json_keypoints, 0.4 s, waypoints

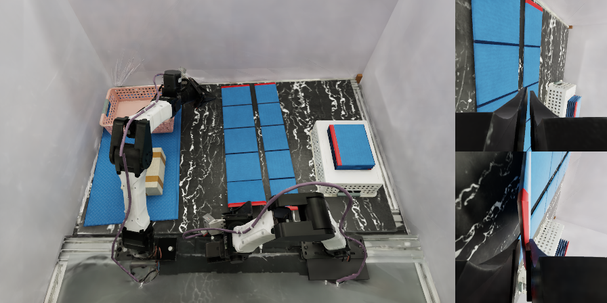R 135 -32 50, 93 3 -38, 38 3 93, 8. L 553 91 143, 66 -61 -44, 9 -52 85, 0. Camera -200 -12 960, 52 4 -85, 0 -100 -5
{"right": {"points": [23.9, -35.7, 94.9, 129.8, -32.8, 36.8, 140.2, -32.1, 62.4]}, "left": {"points": [474.4, 164.1, 196.2, 554.2, 85.7, 151.6, 552.3, 96.1, 134.6]}}

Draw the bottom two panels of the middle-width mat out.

{"right": {"points": [24.1, -42.0, 95.4, 131.1, -38.6, 40.3, 138.7, -38.0, 58.8]}, "left": {"points": [473.9, 164.9, 196.4, 553.6, 86.6, 151.4, 551.7, 96.9, 134.4]}}
